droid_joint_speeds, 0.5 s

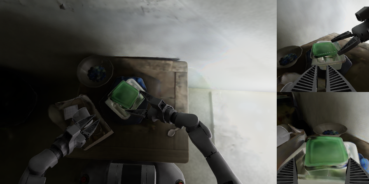R joints -44 -43 -26 -108 30 -23 32, 533 6 96, 45 79 -42, 86 -51 -3, 119. L joints 99 26 -25 -149 -15 33 -33, 406 181 167, 74 -50 -45, -60 -79 -12, 21. Camera 39 -41 1318, 41 2 -91, 5 -100 0

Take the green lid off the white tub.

[0.00, 0.00, 0.00, 0.00, 0.00, 0.00, 0.00, 0.00, 0.00, 0.00, 0.00, 0.00, 0.00, 0.00, 0.00, 0.83]
